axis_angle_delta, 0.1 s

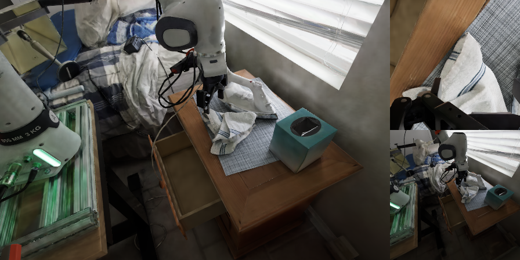R 505 -12 93, 0 -2 -100, 87 49 0, 87. Camera 281 -499 561, 18 65 -73, 91 -40 -13

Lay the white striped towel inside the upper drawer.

position: -0.3 0.2 -0.3; rotation: 0.34 0.94 0.05 0.1; gripper: 8.7
